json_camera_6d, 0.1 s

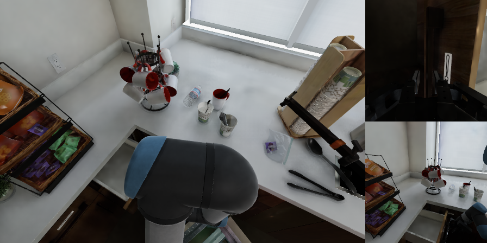R -119 316 881, -45 33 83, -76 -63 -16, 23. Camera 817, 0 -60 -80
{"arm": {"position": [-0.119, 0.316, 0.881], "rotation": [-0.467, 0.706, -0.533, -0.764, -0.626, -0.160], "gripper": 0.023}}

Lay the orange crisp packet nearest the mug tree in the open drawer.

{"arm": {"position": [-0.116, 0.317, 0.878], "rotation": [-0.467, 0.705, -0.533, -0.764, -0.625, -0.158], "gripper": 0.023}}
